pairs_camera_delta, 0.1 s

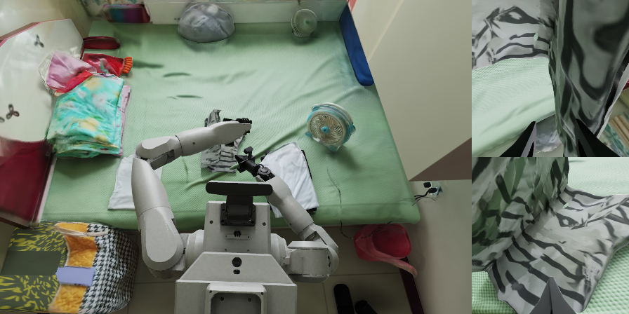R 4 0 1534, -65 -44 61, 76 -35 55, 0. L -59 -164 1481, -47 -11 88, -87 -10 -48, 33. Camera 1468, 1 -46 -89

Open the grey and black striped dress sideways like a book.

R: position x=-1 y=-2 z=-3 rotation rx=+0.4 ry=-0.1 rz=-0.5 | L: position x=-20 y=-2 z=-8 rotation rx=+0.4 ry=+1.4 rz=+0.5 grip=+1
